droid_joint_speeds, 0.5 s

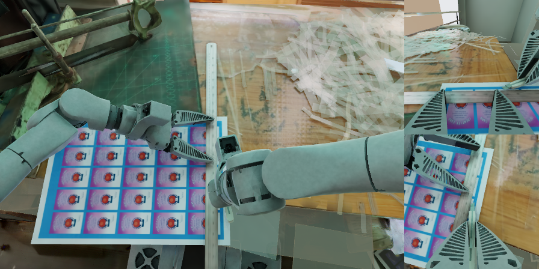R joints 38 -34 -136 -127 150 -7 -46, 383 -48 36, 17 12 -98, 33 -94 -6, 14. L joints 37 42 52 -73 -27 -1 -58, 515 5 22, 8 -85 -52, -100 -9 -1, 103. Camera 206 -48 802, 38 8 -92, 12 -99 -4

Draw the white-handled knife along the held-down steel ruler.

[0.07, 0.03, -0.05, -0.04, 0.03, 0.05, 0.03, 1.00, 0.00, 0.01, 0.00, -0.02, -0.01, 0.02, 0.00, 0.14]
